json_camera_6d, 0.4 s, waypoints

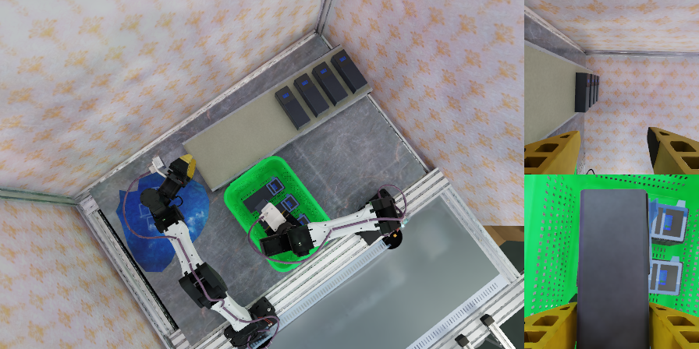R 52 162 1262, -24 -19 95, 71 -70 4, 47. L -236 -48 1221, 55 -82 16, 1 -18 -98, 51. Camera 1424, 0 -13 -99
{"right": {"position": [0.052, 0.162, 1.262], "rotation": [-0.663, -0.685, -0.303, 0.708, -0.705, 0.042], "gripper": 0.047}, "left": {"position": [-0.236, -0.048, 1.221], "rotation": [-0.833, -0.545, 0.091, 0.012, -0.182, -0.983], "gripper": 0.051}}

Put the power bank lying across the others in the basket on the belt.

{"right": {"position": [0.041, 0.120, 1.179], "rotation": [-0.647, -0.645, -0.406, 0.675, -0.732, 0.086], "gripper": 0.000}, "left": {"position": [-0.236, -0.048, 1.221], "rotation": [-0.833, -0.545, 0.091, 0.011, -0.182, -0.983], "gripper": 0.052}}
